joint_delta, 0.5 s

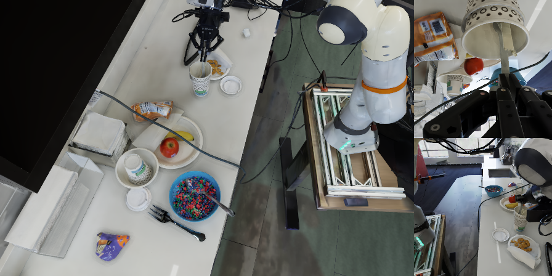R joints -2 24 -37 -96 55 87 -129, 579 -156 198, 14 72 -68, -98 21 3, 8. Camera 530 584 1027, 3 -44 -90, -100 -4 -1

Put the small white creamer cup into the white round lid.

R499509501505504516486522
